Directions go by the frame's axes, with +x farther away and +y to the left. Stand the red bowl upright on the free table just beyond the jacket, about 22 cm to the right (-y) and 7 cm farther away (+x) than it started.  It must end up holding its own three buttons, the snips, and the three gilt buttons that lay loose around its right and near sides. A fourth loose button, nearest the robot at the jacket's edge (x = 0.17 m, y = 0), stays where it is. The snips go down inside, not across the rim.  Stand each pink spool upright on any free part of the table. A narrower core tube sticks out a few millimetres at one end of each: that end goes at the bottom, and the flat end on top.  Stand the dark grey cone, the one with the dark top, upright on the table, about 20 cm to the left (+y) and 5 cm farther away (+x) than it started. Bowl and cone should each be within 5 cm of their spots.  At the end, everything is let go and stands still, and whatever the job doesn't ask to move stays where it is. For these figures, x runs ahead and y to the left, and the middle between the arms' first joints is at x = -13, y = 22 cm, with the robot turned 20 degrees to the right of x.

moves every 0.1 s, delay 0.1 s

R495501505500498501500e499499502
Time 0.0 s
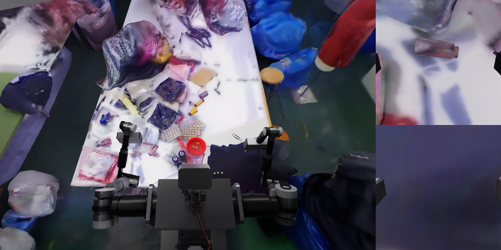C560 R604813375501600501600499501082e616808323 L394823392497600501600503501082e388806325

R479505518501492502500e496497508 L500502499
R460510533502484504500e492495513 L500502499
R441513541503478507500e489492519
R424517544503476509500e487489523
R413521541501476510500e486486526
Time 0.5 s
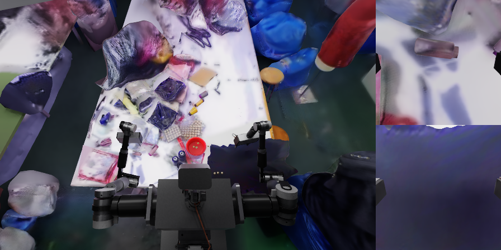C560 R584818390492600504596507527082e613805329 L394823392497600501600503501082e388806325

R408523534500477510500e485483528
R411524526499481510500e486482527
R421525519498485510500e487482525
R435523515498489508500e489483522
R450520512498494506500e490485519
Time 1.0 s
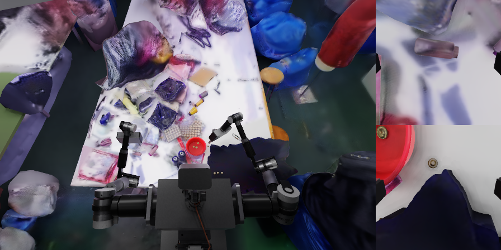C560 R537831405471596497577526559082e606797342 L394823392497600501600503501082e388806325

R466515509498497504500e493488514
R481510505e496492508
R493503502e498497503
hold
hold
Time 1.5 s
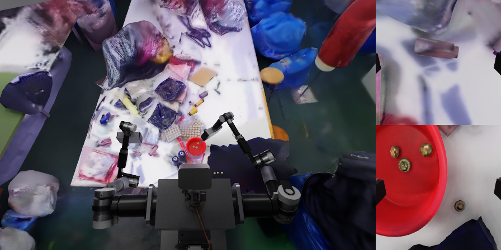C560 R525837409466594493572531562082e603792347 L394823392497600501600503501082e388806325

hold
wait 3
R497506501500500500460
R494511502500500500460
R496507500500500500480
R497507500500500500491
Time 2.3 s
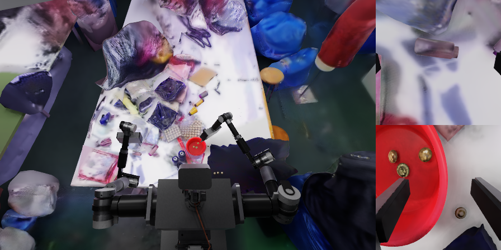C560 R523839409466594494573531561042e602792347 L394823392497600501600503501082e388806325

R495512501
R497508500
R498508499
R498512499
R498510499
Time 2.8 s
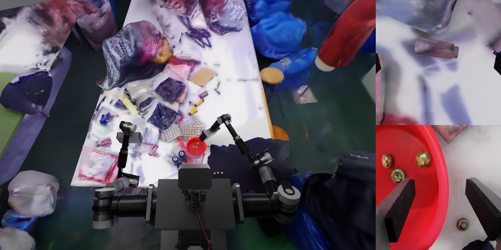C560 R521844410466594494573530562037e600793346 L394823392497600501600503501082e388806325

R499506499e494504496
R499502500500500500463e495503496
R499500499500500501463
R500500500500500501490
R500501500500500500495
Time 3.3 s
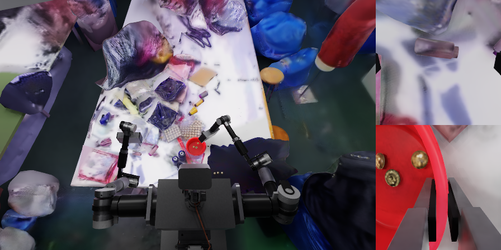C560 R521846409466594494572531562006e599795345 L394823392497600501600503501082e388806325

R500500500500500500495
R500500500500500500495
R501491501
R502482501
R509470506
R516461510
R523458516
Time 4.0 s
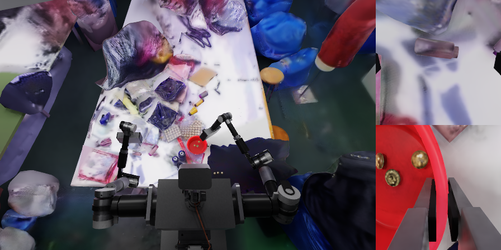C560 R523837410466594493572531562006e600792347 L394823392497600501600503501082e388806325

R527458518
R517476512
R504494504e497499501
Re495502498
hold
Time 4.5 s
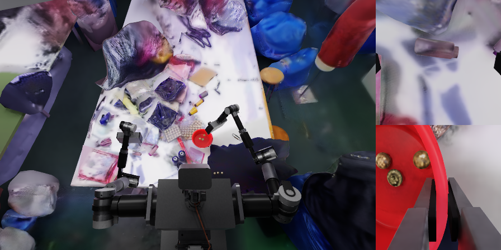C560 R532824416466594494573530562006e604787352 L394823392497600501600503501082e388806325

hold
hold
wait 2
R520512516499506500495e515497501
R568535548499522500495e549492501
R614548568500535499495e574487496
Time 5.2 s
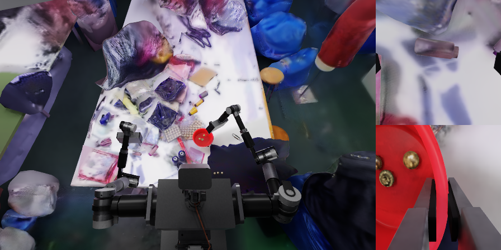C560 R538828422464593496577532555006e608786352 L394823392497600501600503501082e388806325

R609539553500530498495e562487494
R552516521500513499495e526494496
R511503502
hold
hold
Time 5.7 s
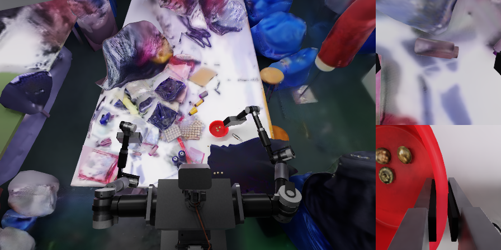C560 R570840439466594508591531528006e628782351 L394823392497600501600503501082e388806325

hold
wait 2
R500505500
R500510500
R500511500
R500511500
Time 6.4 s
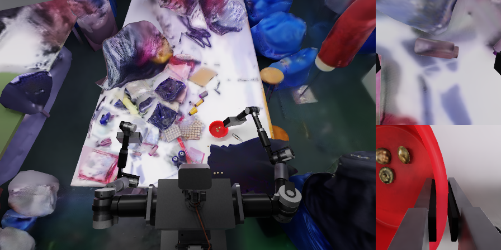C560 R570842439466594508591531527006e627783351 L394823392497600501600503501082e388806325

R500509500
R500506500e492506497
R500502499500500500529e493506498
R499501499500501500529
R500500500500500500510
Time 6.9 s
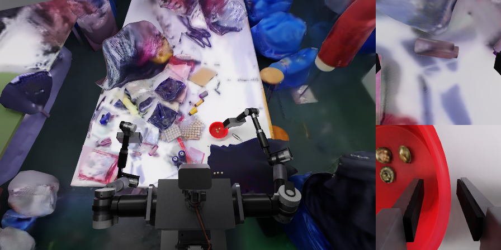C560 R570846439466594508591531527029e625785350 L394823392497600501600503501082e388806325

hold
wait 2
R503489499
R507477498
R510462496
R511451493
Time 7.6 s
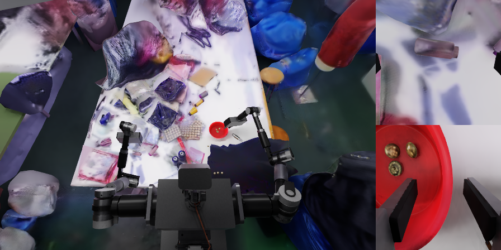C560 R571839437466594507591531528034e627784350 L394823392497600501600503501082e388806325

R509447489502493497500
R506447485502485495500e501487509
R502470493502491497500e496494506
R498492500
hold
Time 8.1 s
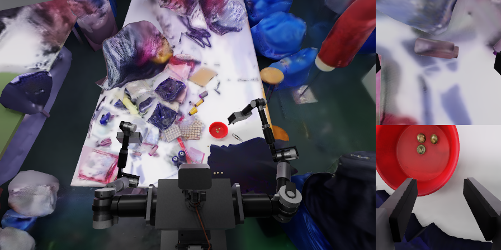C560 R574817433469595506588526540034e630779353 L394823392497600501600503501082e388806325

hold
hold
R483510491500493498500e491503502
R439532463500474491500e468513502
R393552427502453484500e441523500
R371557398505440483500e426528494
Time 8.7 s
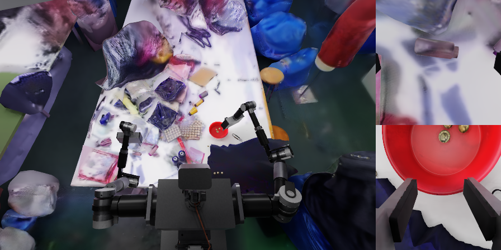C560 R557827421478598499576517563034e622782353 L394823392497600501600503501082e388806325

R421530435503463492500e454517495
R431521432503465494500e456513491
R422524412506454491500e445515487
R439516427504465495500e457511488
R477505471501487499500e483504495
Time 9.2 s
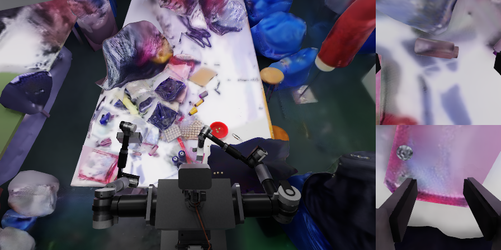C560 R512844377499600499506501600034e594792348 L394823392497600501600503501082e388806325

R496500495
hold
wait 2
R500505500
R499509499
R499510498e493513485
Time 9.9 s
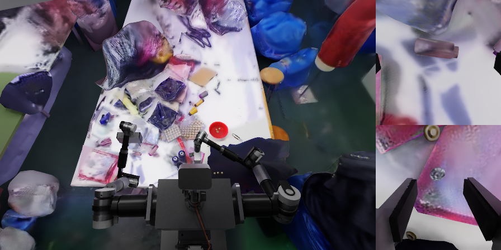C560 R509846373500600500499500600034e590793346 L394823392497600501600503501082e388806325

R499510499e492515483
R498511497
R500511499
R500508500
R500505500e495507491
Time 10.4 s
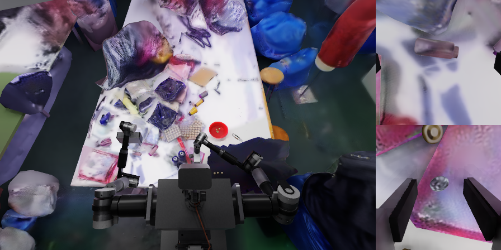C560 R508851373500600500499500600034e589797341 L394823392497600501600503501082e388806325

R500503499500500500466e495506491
R499501498500500500466
R500500500500500500488
R500500500500500500488
R500500500500500500488
R500491503
R500482507
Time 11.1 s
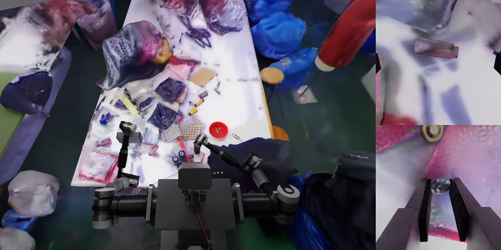C560 R509852373500600500499500600013e587798340 L394823392497600501600503501082e388806325

R499470518
R498461526
R498457533
R498457536
R499476522e489486510
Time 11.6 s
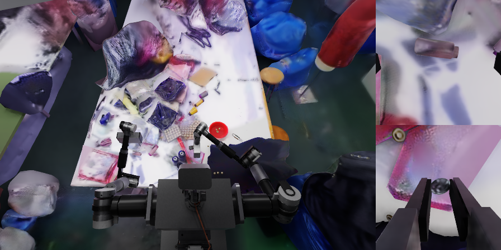C560 R508834385500600499499501600013e584790348 L394823392497600501600503501082e388806325

R499494506e494499499
hold
hold
hold
R524507526500502499490e515496507
R581518582499509499490e548486519
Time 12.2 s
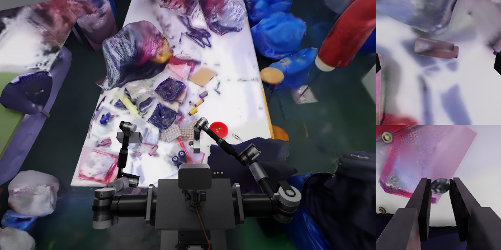C560 R510831391500600500499500600013e584786352 L394823392497600501600503501082e388806325

R633520616500516500490e572477524
R590509569501511499490e547485513
R558503536500507499490e527490506
R530501520500503501490e514494503
R513499506
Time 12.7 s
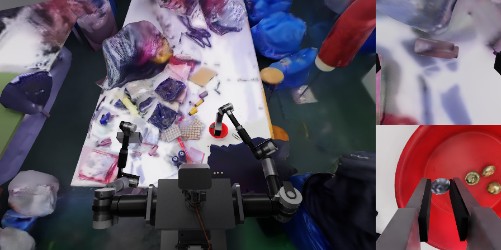C560 R551837426500600500515500599013e604779358 L394823392497600501600503501082e388806325

R499499500
hold
hold
R500506501
R500512501
R500514500
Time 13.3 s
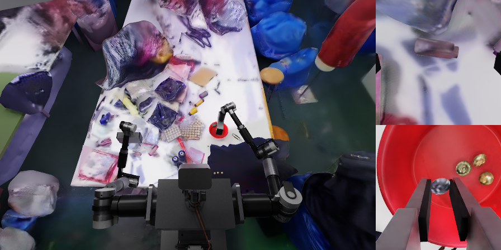C560 R552838428500600500516500599013e605779358 L394823392497600501600503501082e388806325

R500514500e492509493
R500513500e491510493
R498513499
R499514499
R500514499
